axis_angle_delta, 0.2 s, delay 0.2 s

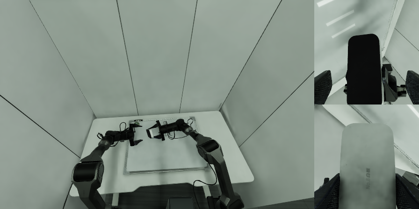R 432 71 146, 0 92 -38, -76 -25 -60, 57. L 421 149 168, 41 -71 -56, 81 0 59, 88. Camera -43 41 958, 68 -2 -74, -6 -100 -2

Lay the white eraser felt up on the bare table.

right position: 1.0 0.1 2.3; rotation: 0.53 0.41 -0.74 8.2; gripper: 1.7
left position: 1.4 -0.8 0.8; rotation: -0.66 0.17 0.73 6.0; gripper: 8.8
